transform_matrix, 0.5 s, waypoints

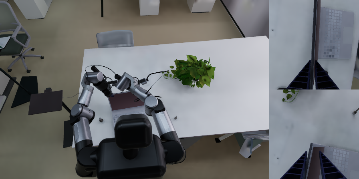R 534 -115 249, 24 -50 -83, -95 -31 -9, 30. L 518 121 250, -2 -39 -92, -99 -15 8, 12. Camera -122 -30 1334, 53 -2 -85, -9 -100 -3
right matrix: 0.211 -0.948 0.240 0.534 -0.810 -0.307 -0.499 -0.115 0.546 -0.089 -0.833 0.249; gripper: 0.030
left matrix: 0.171 -0.985 -0.017 0.518 -0.908 -0.151 -0.391 0.121 0.382 0.082 -0.920 0.250; gripper: 0.012

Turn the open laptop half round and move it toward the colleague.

right matrix: 0.210 -0.949 0.237 0.533 -0.810 -0.305 -0.501 -0.116 0.548 -0.086 -0.832 0.248; gripper: 0.000
left matrix: 0.165 -0.986 -0.019 0.517 -0.907 -0.144 -0.395 0.118 0.387 0.082 -0.918 0.251; gripper: 0.000
